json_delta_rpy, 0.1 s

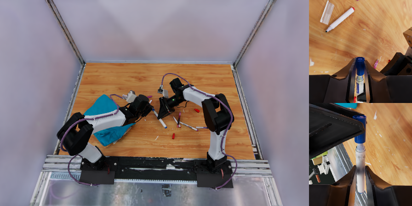R 255 -18 81, -25 79 -56, 39 -45 -81, 14. L 310 36 90, 73 -24 -64, 39 -63 67, 14. Camera -178 -12 970, 51 3 -86, 3 -100 -1

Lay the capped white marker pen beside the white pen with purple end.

{"right": {"position": {"x": 0.0, "y": -0.4, "z": -0.2}, "grip": 0.00}, "left": {"position": {"x": -1.6, "y": -1.0, "z": -0.1}, "grip": 0.00}}
